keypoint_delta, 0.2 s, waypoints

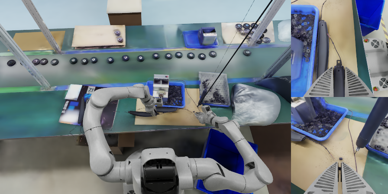R 378 1307 572, -23 80 56, 93 1 37, 7. L 49 1277 566, 26 96 -2, -6 -1 -100, 29. Camera 1341, -2 87 49, 100 2 0

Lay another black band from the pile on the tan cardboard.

R500502501504500501495500498 L534502497500500507500499495
